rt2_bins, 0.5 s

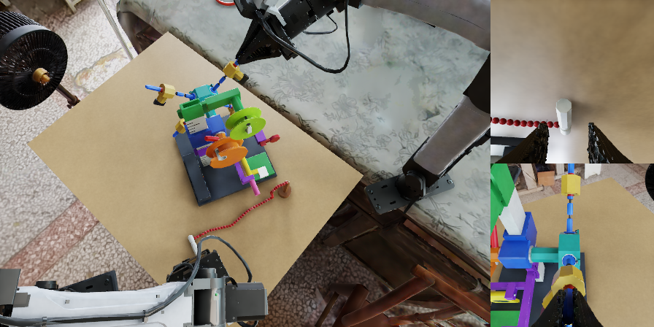R 298 -96 249, -6 86 -50, 100 5 -2, 8. L -2 111 37, 48 6 -88, -16 99 -2, 29. Camera -83 15 709, 36 -10 -93, -32 -95 -2

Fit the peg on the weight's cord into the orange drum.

0 128 128 128 128 128 128 245 132 132 120 131 126 130 176
